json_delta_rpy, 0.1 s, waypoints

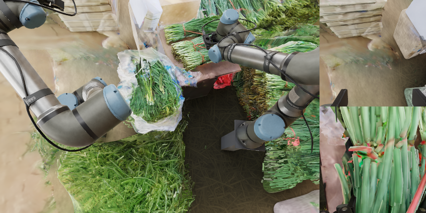R 454 -239 74, -1 3 -100, 94 34 0, 62. L 366 536 430, 47 2 -88, 2 -100 -1, 87. Camera -248 19 1099, 32 2 -95, 10 -99 1

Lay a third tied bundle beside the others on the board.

{"right": {"position": {"x": -0.8, "y": -0.2, "z": -29.1}, "rotation": {"roll": -0.2, "pitch": 0.1, "yaw": 0.1}, "grip": 0.25}}
